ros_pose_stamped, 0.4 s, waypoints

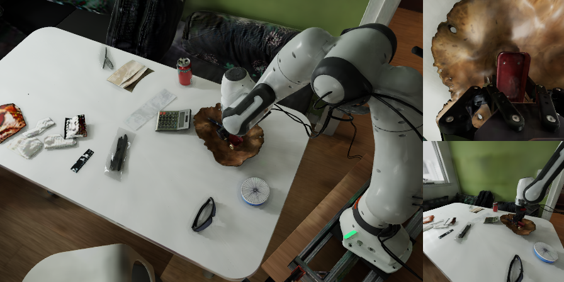R 548 46 47, 0 0 -100, 4 100 0, 50. Camera 36 597 1135, 42 -36 -83, -67 -74 -1
pose: {position: {x: 0.5483, y: 0.0465, z: 0.0472}, orientation: {x: -0.022, y: -1.000, z: 0.002, w: 0.001}}
gripper: {position: 0.0502}

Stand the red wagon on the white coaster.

pose: {position: {x: 0.5069, y: 0.0625, z: 0.1267}, orientation: {x: 0.014, y: -1.000, z: -0.001, w: 0.003}}
gripper: {position: 0.0107}
